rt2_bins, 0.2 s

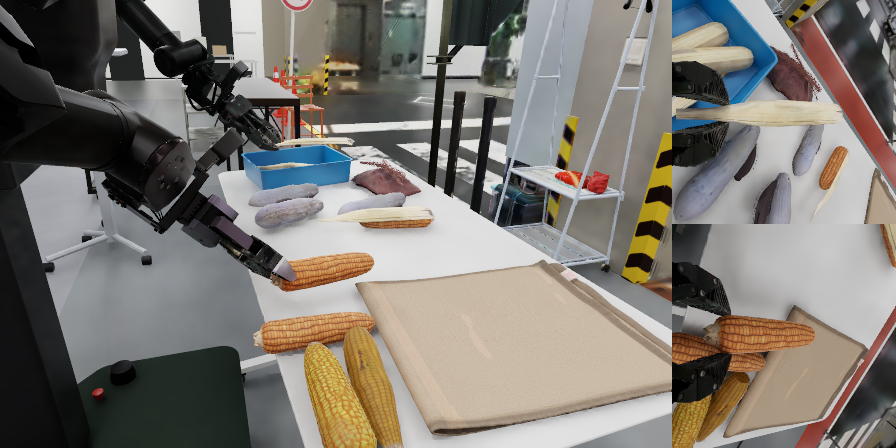R 284 -282 80, 72 -16 -68, 21 -88 43, 43. L 379 344 134, 71 -29 -64, -56 -78 -28, 19. Camera 189 -874 426, 26 88 -40, 96 -28 0

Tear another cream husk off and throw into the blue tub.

0 111 122 120 115 117 98 167 125 168 122 108 146 157 214
